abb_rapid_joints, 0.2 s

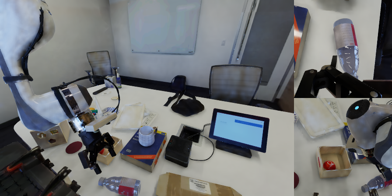R joints 12 29 -30 -149 -82 158 -37, 312 -202 144, -11 -58 -81, -96 -14 23, 90. Camera 115 -494 594, 78 42 -46, 46 -89 -3
MoveAbsJ [12.4,28.7,-30.2,-148.9,-82.2,157.6,-36.6], vmax, fine, tool0;
g_MoveTo 89.6;

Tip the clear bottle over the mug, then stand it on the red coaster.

MoveAbsJ [14.2,32.4,-30.8,-147.1,-91.3,157.8,-30.7], vmax, fine, tool0;
